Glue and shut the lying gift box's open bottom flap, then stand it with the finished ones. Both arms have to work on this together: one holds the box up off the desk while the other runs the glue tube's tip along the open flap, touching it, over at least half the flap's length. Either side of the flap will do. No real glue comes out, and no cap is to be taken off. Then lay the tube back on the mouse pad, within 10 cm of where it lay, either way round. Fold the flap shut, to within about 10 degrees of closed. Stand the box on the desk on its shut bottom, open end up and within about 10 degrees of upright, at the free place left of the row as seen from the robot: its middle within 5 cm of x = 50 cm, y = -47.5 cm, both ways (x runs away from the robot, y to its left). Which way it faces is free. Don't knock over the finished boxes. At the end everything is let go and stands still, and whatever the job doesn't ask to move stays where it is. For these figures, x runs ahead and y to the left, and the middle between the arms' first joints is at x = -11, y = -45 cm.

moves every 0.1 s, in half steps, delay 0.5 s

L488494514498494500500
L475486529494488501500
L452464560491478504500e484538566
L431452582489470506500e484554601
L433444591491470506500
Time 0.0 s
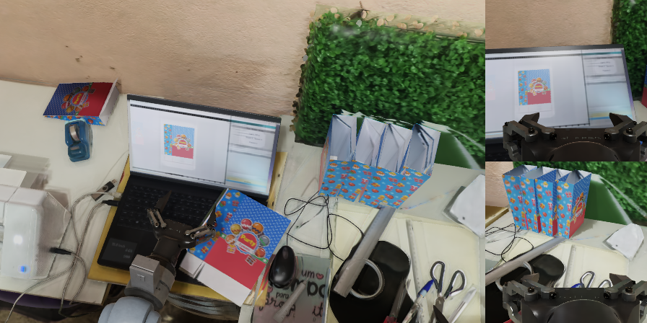C561 R606698286495558581600497508103e579651140 L476697340528526592596502470103e436678184

L432452594489468504500
L426466599487466504492e313474703
L421488602482466511492e326450717
L412504609480464514476e399454705
L407510614482464511480e461464676
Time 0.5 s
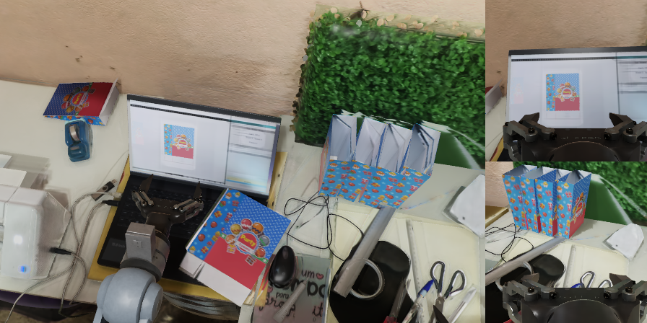C561 R606698286495558581600497508103e579651140 L463691355507536593600503491103e430684202

L420520610485468509469
L427530603487470506478
L427540601485470505468e533480614
L423542601485468505478e533468616
L431538590485472507470
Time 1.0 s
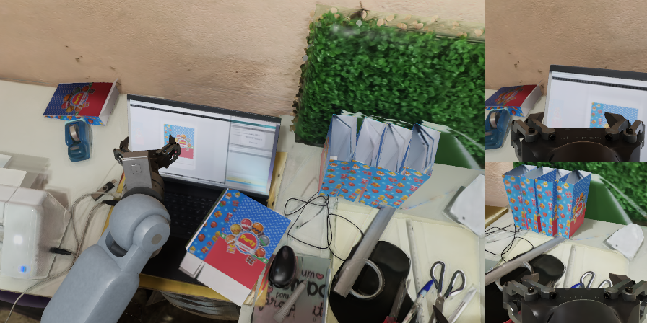C561 R606698286495558581600497508103e579651140 L444687380479548585598508520082e411682243

L500500500500500500500
L500500500500500500508
L516496497500502502516
L516508511498502498514
L513510502498502498506
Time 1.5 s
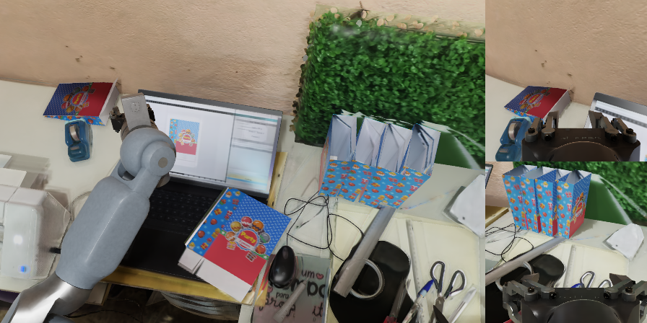C561 R606698286495558581600497508103e579651140 L431692401460553575591514538039e416678266

L512510500
L514510499
L514510499
L514510499
L514510499
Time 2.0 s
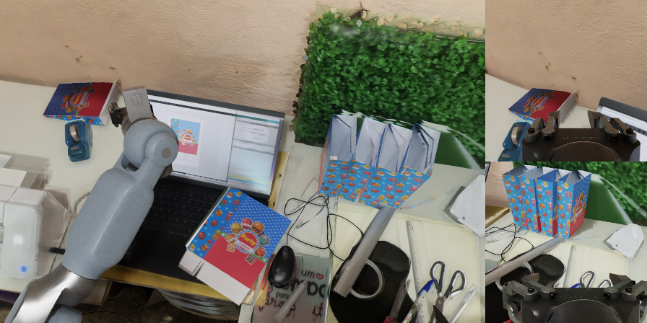C561 R606698286495558581600497508103e579651140 L429691401458552575590515540043e418678269

L514510499
L514510499
L514510499
L514510499
L514510499
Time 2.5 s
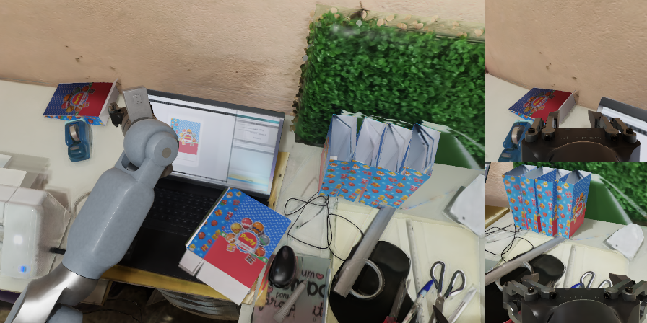C561 R606698286495558581600497508103e579651140 L429691401458552575590515540044e418678269

L514510499
L514510499
L514510499
L514510499
L506506497496506499496
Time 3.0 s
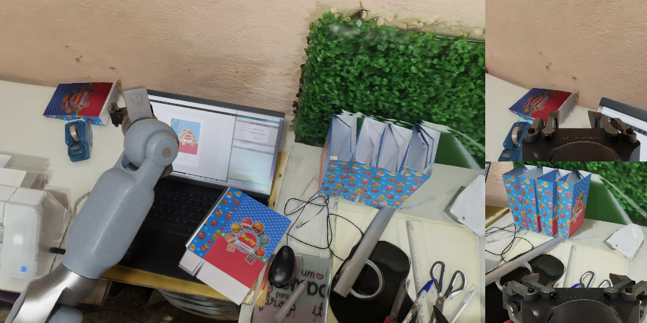C561 R606698286495558581600497508103e579651140 L429691401458552575590515540044e414675269

L495500495494510499500
L476490490489516504500e405426503
L457476486487518506500e380394501
L445472500486522511500
L457490512480528512500
L457520532472534513493e421326537
L450536552468538516493
L448550562472534515492e489350565
L443558567474530515500e517388572
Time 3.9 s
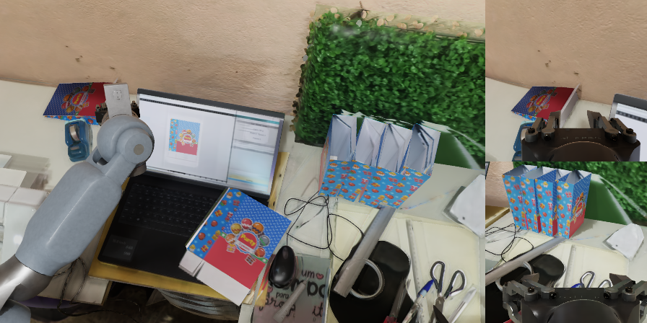C561 R606698286495558581600497508103e579651140 L422688399468559574595521524041e398658271

L442566572484516511500e535444569
L452564570495502507500
L475570555
L478566549
L473556541
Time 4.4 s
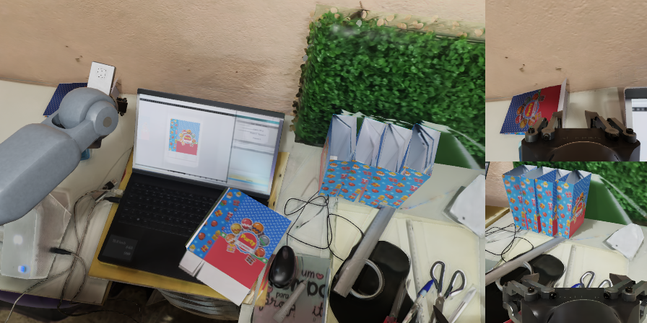C561 R606698286495558581600497508103e579651140 L419700409485574566594531486032e388628281

L474546535e541506537
L476532523e530498529
L483514517
L490504510
L496502503
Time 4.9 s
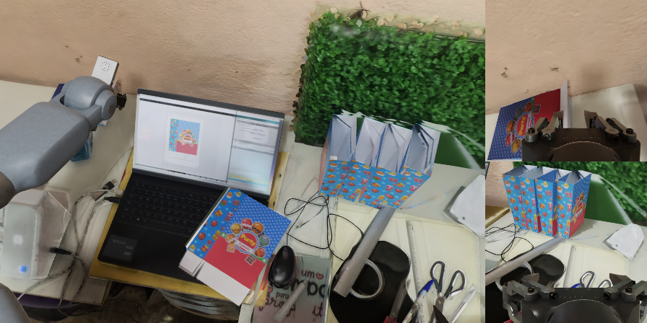C561 R606698286495558581600497508103e579651140 L413715424485575565593533484032e398626294

hold
hold
hold
L487494496500496502493
L479488494501494504493
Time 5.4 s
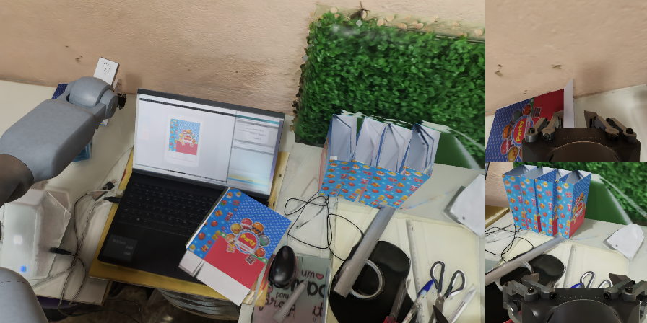C561 R606698286495558581600497508103e579651140 L411720428484575564593533485032e403627298

L487490494500496502469
L502492502502500500473
L506496501500500500484
L502498502
hold
L502498502
L500488500
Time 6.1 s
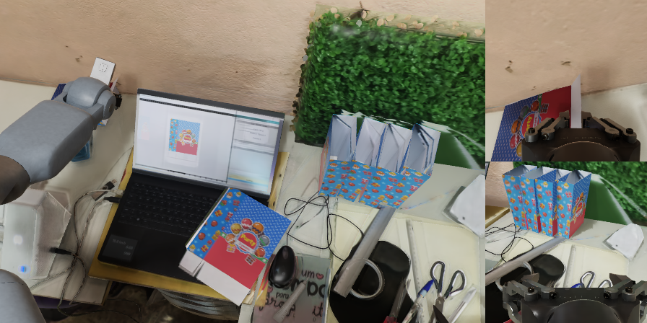C561 R606698286495558581600497508103e579651140 L408719427481574564593535487001e402626298

L498480500499500496498
L494458501501500494498
L492442501501500494498e482458491
L492420503500500490498e480448489
L492408501498502490498
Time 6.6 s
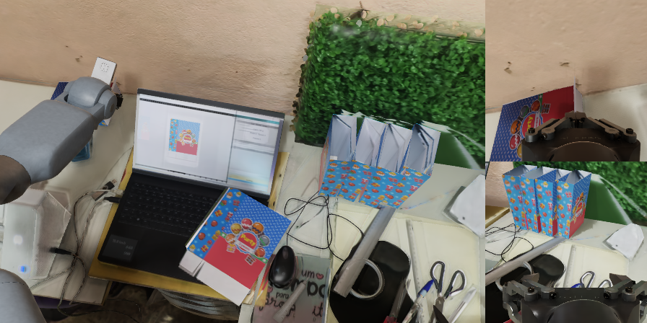C561 R606698286495558581600497508103e579651140 L408718427480574564593535487002e401625297

L488400500498500490498
L492398501498500490498
L499390504500500490498
L494386501501500492498
L492384499501502492498
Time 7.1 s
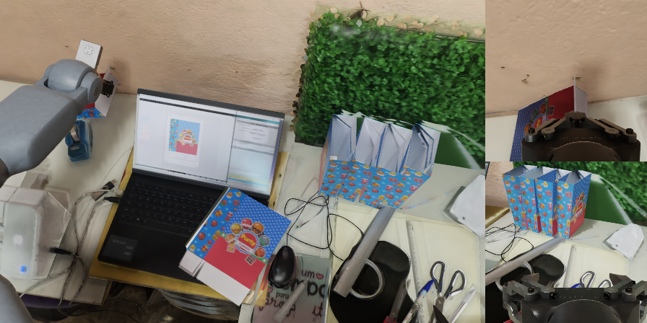C561 R606698286495558581600497508103e579651140 L406702427486576563595528487002e398616295

L492382499501500492498
L484394480499502494498e512394477
L475404464499506496498e501404461
L467430431499514496498
L471446406499518496498
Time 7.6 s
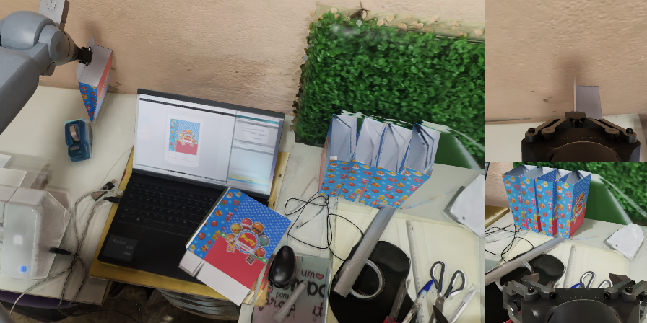C561 R606698286495558581600497508103e579651140 L405675427495578562597518486002e395598291

L467464386497520494498e444472392
L475466383497524496498e452478391
L475466397499518496498
L480470412499516496498
L491480441499512496498
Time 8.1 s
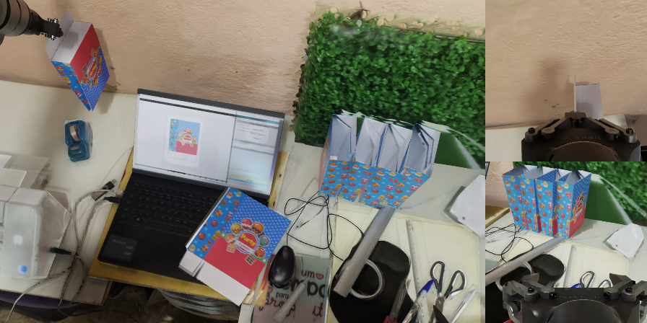C561 R606698286495558581600497508103e579651140 L398653414504578562597512478002e391579279

L492488465500506498498
L497498482e508474486
L499502492e509474496
hold
hold
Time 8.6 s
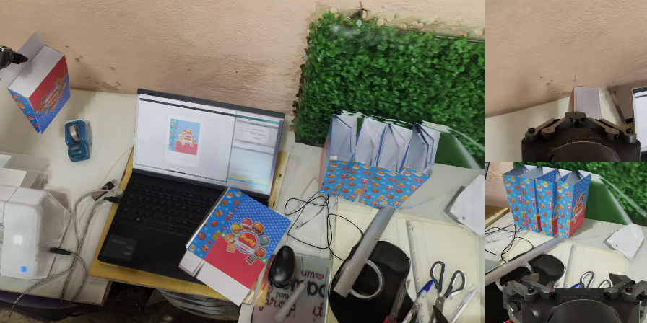C561 R606698286495558581600497508103e579651140 L392645390516579559592509463002e381576257

hold
hold
hold
hold
hold
